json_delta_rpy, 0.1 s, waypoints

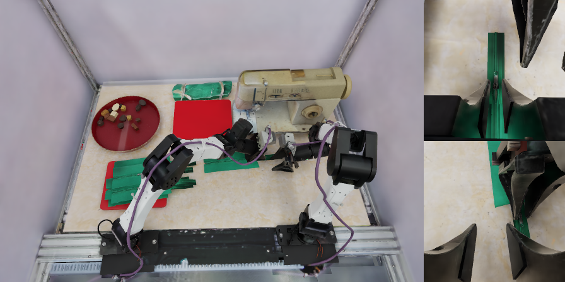R 258 -231 55, 3 91 -41, 100 -4 0, 41. L 311 -203 23, 3 -86 -51, -100 -5 2, 16. Camera -168 6 954, 51 0 -86, -4 -100 -2

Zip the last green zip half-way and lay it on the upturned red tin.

{"right": {"rotation": {"roll": -0.2, "pitch": 0.3, "yaw": 0.1}, "grip": 0.47}, "left": {"position": {"x": 0.8, "y": 1.3, "z": -7.4}, "rotation": {"roll": -0.6, "pitch": -0.3, "yaw": 0.0}}}
